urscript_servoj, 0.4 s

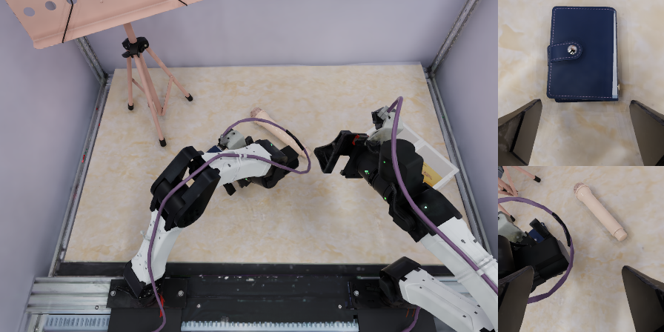R joints 29 46 44 -16 5 28, 271 -156 257, 87 39 -32, 23 -87 -43, 91. L joints -50 126 90 -66 -56 -104, 338 97 43, 56 62 -55, 74 -67 -1, 91. Camera -158 15 962, 48 3 -87, 1 -100 -3
servoj([0.5052, 0.7961, 0.7669, -0.2858, 0.0938, 0.4848]) # right
rq_move(0) # right
servoj([-0.8752, 2.1984, 1.5649, -1.1438, -0.9859, -1.8107]) # left
rq_move(0) # left

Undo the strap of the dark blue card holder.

servoj([-0.8638, 2.2363, 1.5125, -1.0711, -1.0570, -1.8257]) # left
